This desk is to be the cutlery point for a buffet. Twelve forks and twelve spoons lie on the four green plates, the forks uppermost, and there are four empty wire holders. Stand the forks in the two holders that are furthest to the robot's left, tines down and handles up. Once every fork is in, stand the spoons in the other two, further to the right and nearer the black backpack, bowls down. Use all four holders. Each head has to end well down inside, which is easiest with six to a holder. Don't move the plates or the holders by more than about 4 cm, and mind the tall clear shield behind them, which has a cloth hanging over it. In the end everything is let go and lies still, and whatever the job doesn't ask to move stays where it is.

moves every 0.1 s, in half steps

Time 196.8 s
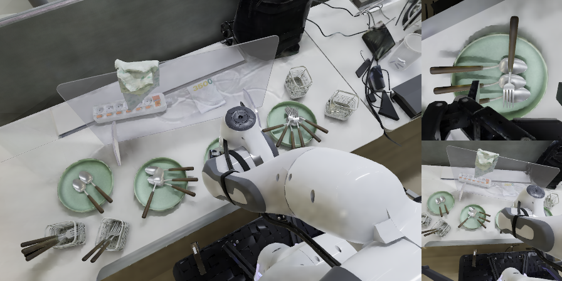C568 R516720314500600501400500497089e552575236

hold
hold
hold
R497516486498500500460
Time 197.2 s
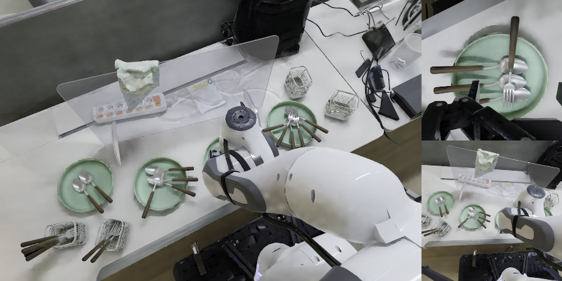C568 R516720314500600500400500496087e552575237

R496532474498500500460
R493548461500500500460
R487558455500500500461
R486566453500502500472
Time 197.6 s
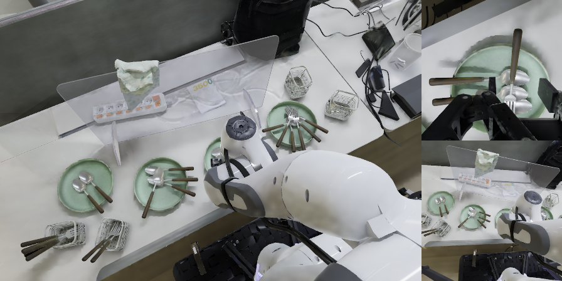C568 R516726308501600500400501494049e551575238

R483570455500504500482
R481572458500506502492
R481574460500506502500
R482576467500506502500
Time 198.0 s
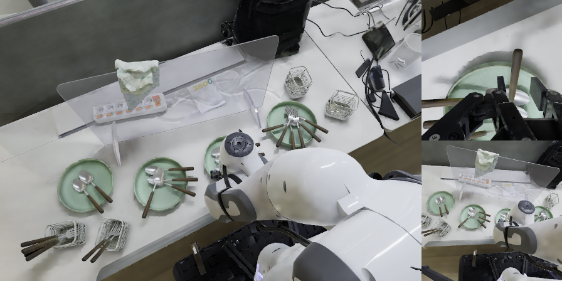C568 R516734302500600500400500493036e547576245

R484572473
R485564481
R489556489
R490548495
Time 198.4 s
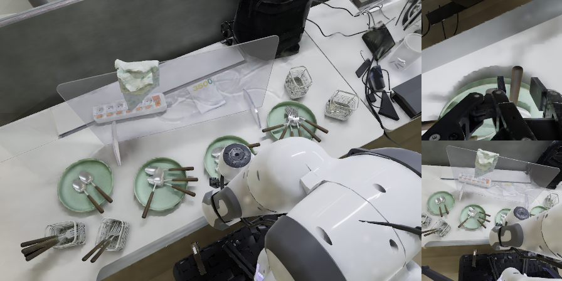C568 R515742298500600500400500495036e540579253

R490542499
R490536503
R491530507
R491530509
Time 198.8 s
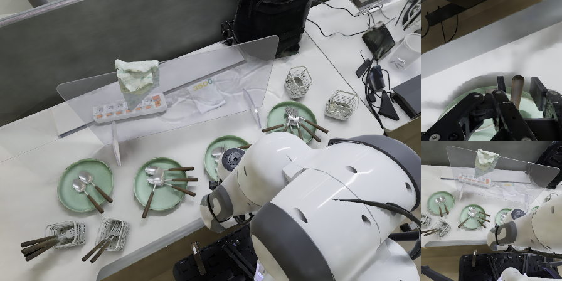C568 R515746297500600500400500494036e536581257

R491530509
R491532509
R491526509
R493520510
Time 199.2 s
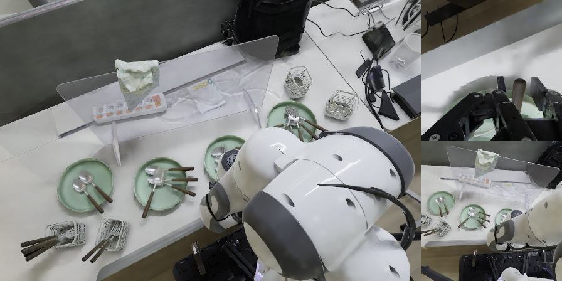C568 R515749297500600499400500494036e535582260

R491516509
R491512509
R491510509
R491510509
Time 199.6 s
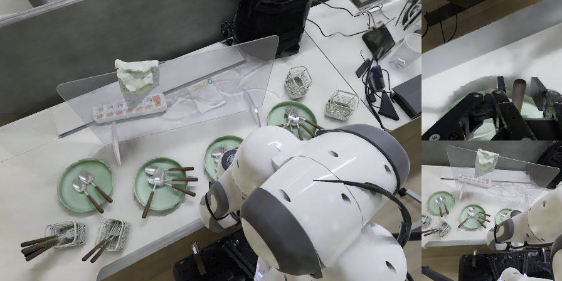C568 R514749297500600500400500495036e534583262

R493508508
R496508506
R498504504
R500502502
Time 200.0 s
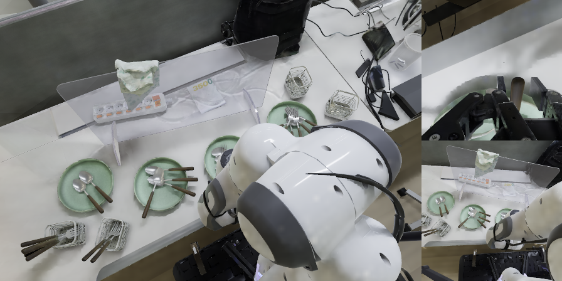C568 R514750298500600500400500496036e533584264

hold
hold
hold
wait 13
R500498498500500500464
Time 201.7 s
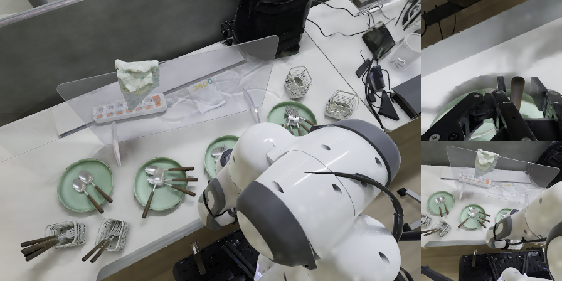C568 R513750298500600500400500496034e533584264

R500498498500500500464
R502498496500500500467
R502498496500500500478
R502500496500500500485
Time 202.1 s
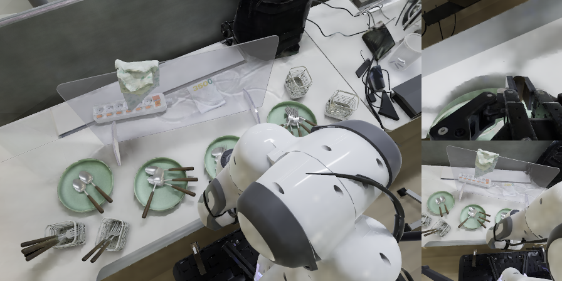C568 R514750298500600500400500496015e533584264

R500500498500500500486
R500500500500500500486
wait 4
R500492502
R500484502
R500468500
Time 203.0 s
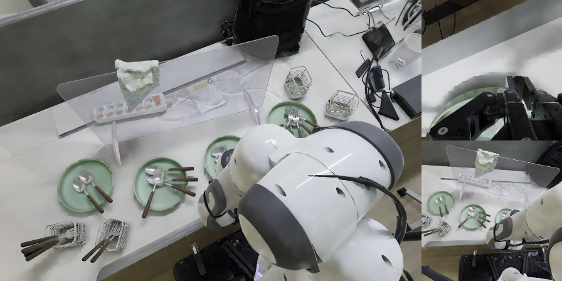C568 R513749299500600500400500496015e534583262

R500456498
R493438491496502498490
R483424487492504499490
R464418477488508499490
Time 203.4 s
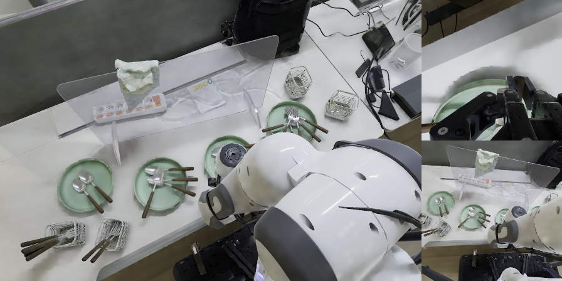C568 R513742299500600498400500495015e539579254

R450418470484510499490
R436426467480512498490
R426434468478514498490
R418444468474518500490
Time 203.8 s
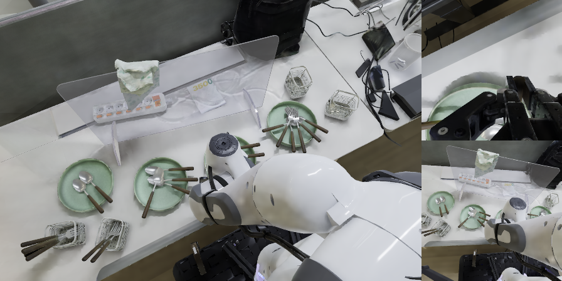C568 R506733295500600491400500499015e546576243

R412452467472518500490
R410458465472518500490
R408460465470518498490
R408462465470518498490
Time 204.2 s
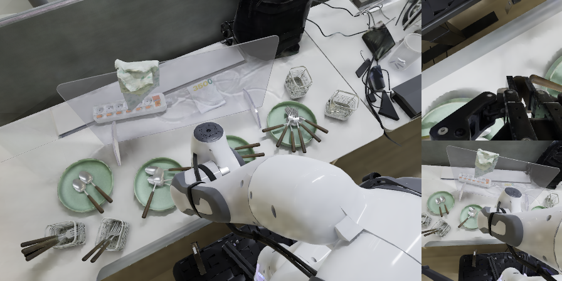C568 R493725289497597477400498506015e547576240

R408462465470518498490
R408464467470518498490
R408468467470518498490
R408470467470520498490
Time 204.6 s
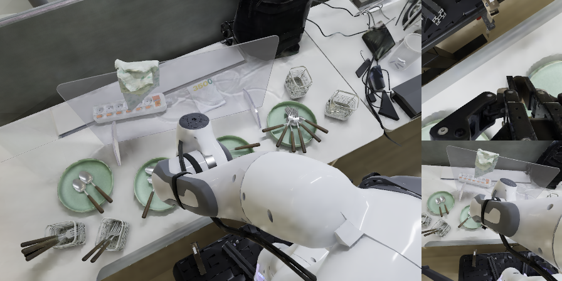C568 R482718283492593465401497514015e546576240

R410470467470518498490
R410470467470518498490
R410468467470518498490
R410468467468518498490
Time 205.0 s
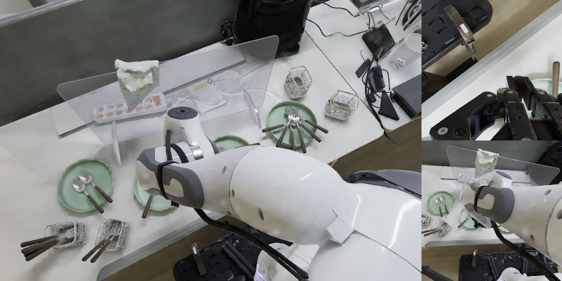C568 R470711278487588454402496521015e543576242

R410468467468518498490
R408468467470518498490
R408468467470516498490
R408466467470516500490
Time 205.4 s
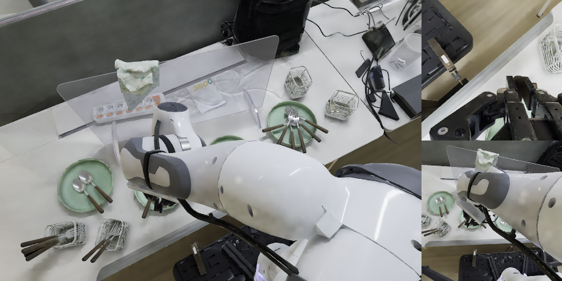C568 R459705272480581445404496529015e540577244

R410466467470516500490
R410466467470516500490
R410468467470516500490
R410468467468516500490
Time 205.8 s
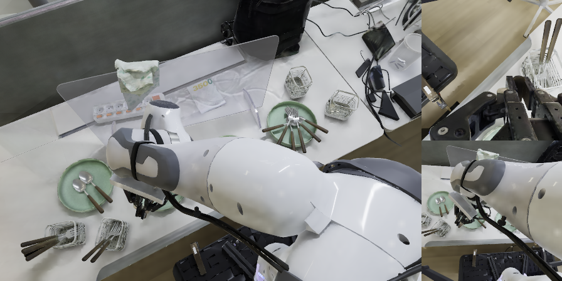C568 R447698267472573437407495536015e538578245

R408468469468516500490
R408470469468514502490
R406470471466514501490
R406472471466514503490
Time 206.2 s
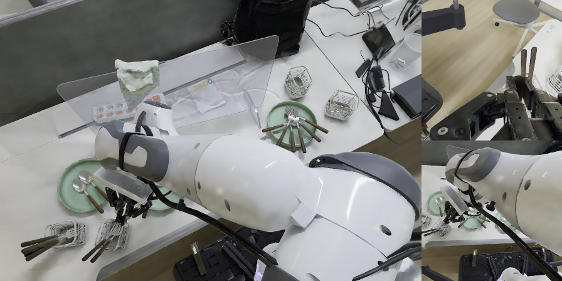C568 R435691262464562430410495542015e535579247

R404474471463514505490
R404476471463514505490
R406480471463514505490
R429492479472510502490
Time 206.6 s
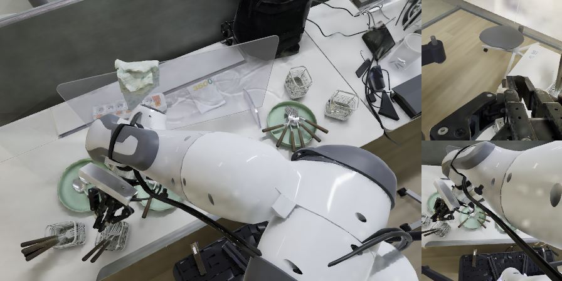C568 R424686257455549425413496550015e530580250

R435498479476506502490
R440502477478504502490
R442502476478504502490
R449506480482502501490
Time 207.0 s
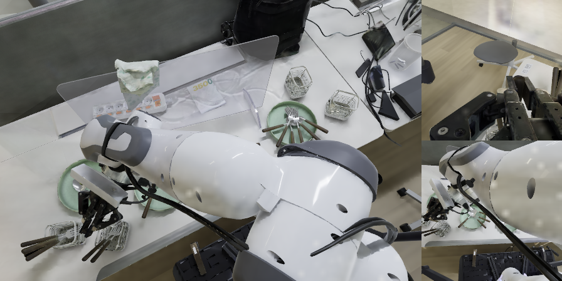C568 R417684254451541423415497553015e527582252

R457512481486502501490
R463514483488500501490
R467514483490500499490
R469516486490500499490
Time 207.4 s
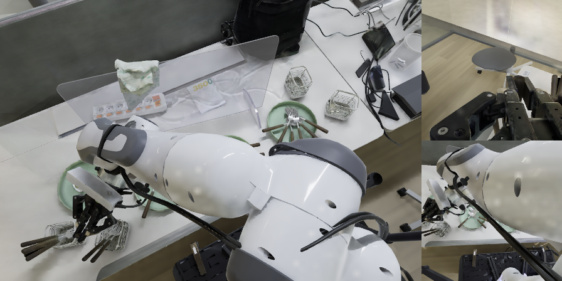C568 R413683251449537422416498554015e525583253

R471516488492500497490
R471518488492500497490
R473520488494500498490
R473522490
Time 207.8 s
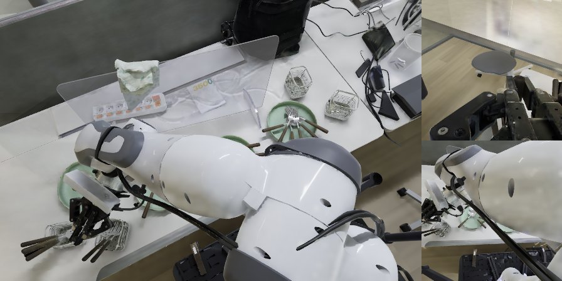C568 R412683249449535422416498554015e524583253

R476522494
R478522498
R480520500
R482520503
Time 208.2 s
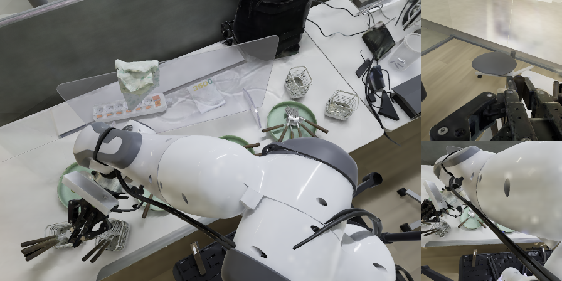C568 R411684248449535421416499554015e523584253

R484518503
R488514503
R494508504
hold
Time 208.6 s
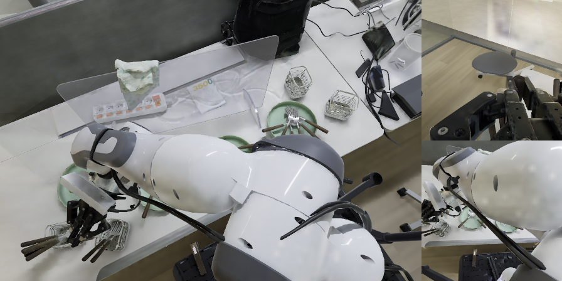C568 R409687248449534421416500554015e521585255

R502496502
R504494500
R504494498
R504494498
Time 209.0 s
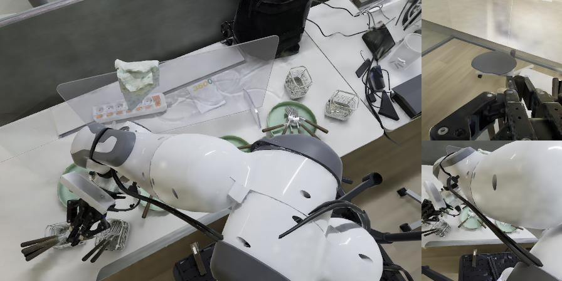C568 R408687249449535421416500554015e521585255

R504494498
R504494498
R504494498
R504494498
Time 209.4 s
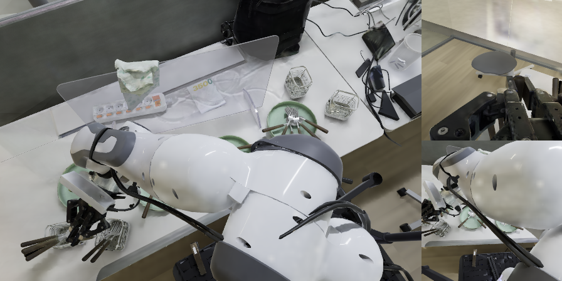C568 R408686249449535421416500554015e521585255

R504496498
R506498498
R506500498
R506502496
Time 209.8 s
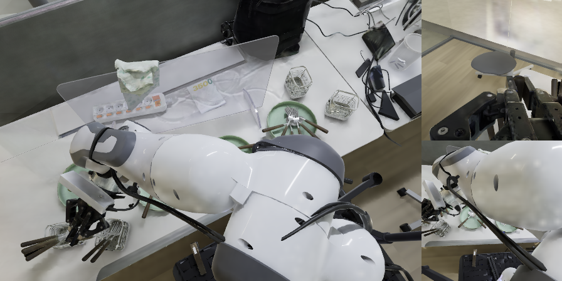C568 R408686249449535421416500554015e521585255

R506502496
R506502496
R504502498
hold
hold
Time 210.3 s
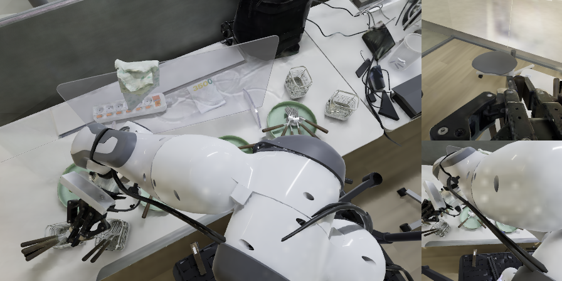C568 R409686248449535421416501554015e521585255

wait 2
R502516502
R504532504
R506552506
R503568510
R499580512
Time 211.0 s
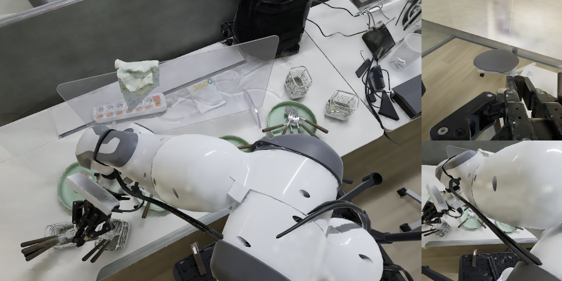C568 R411690248450535421416502554015e520586256

R495582512
R491570511
R487560513
R483548513
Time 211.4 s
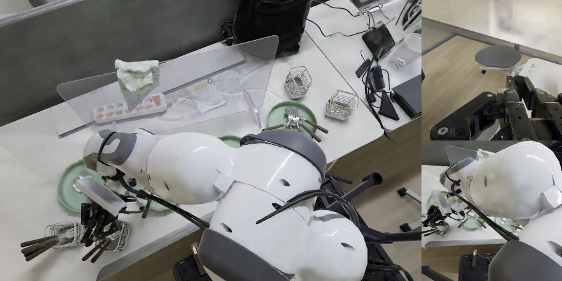C568 R413699249450535421416503554015e517588258

R483544515
R481540515
R481536515
R479534514
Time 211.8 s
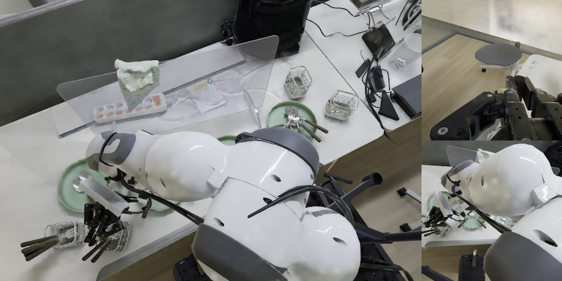C568 R413702249451535421416503554015e515590260

R479534514
R481534515
R479530514
R479524514
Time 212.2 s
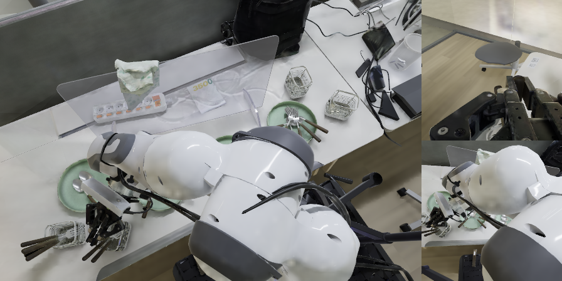C568 R413705249451536421416503554015e514591261

R479520512
R479518512
R479516512
R483514511
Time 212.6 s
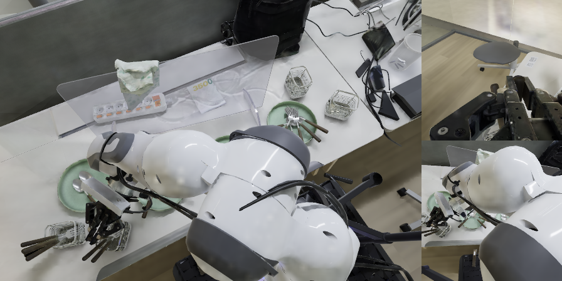C568 R412706250450535421416501554015e513592262

R487512507
R492506503
R496500498
R498496496
